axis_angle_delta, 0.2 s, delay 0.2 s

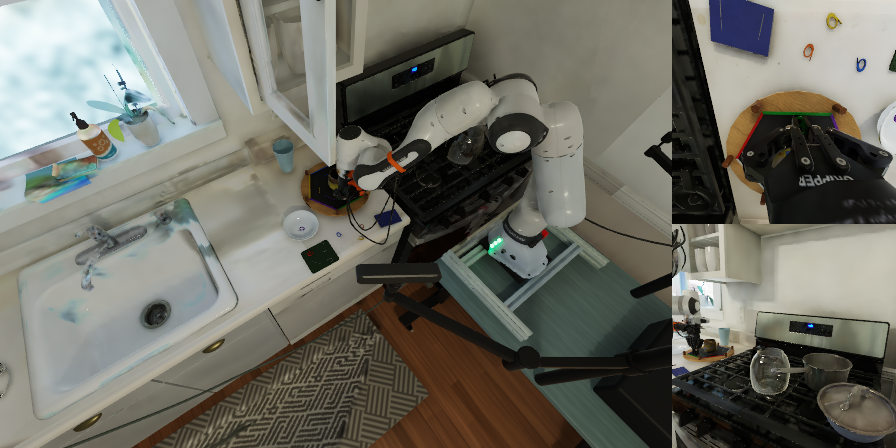R 426 -470 45, -2 0 -100, 100 2 -2, 14. Camera 867 132 1056, -28 -44 -85, -84 54 0

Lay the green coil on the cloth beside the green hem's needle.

position: 0.6 -0.7 0.7; rotation: 0.04 -0.55 -0.84 1.5; gripper: 0.0
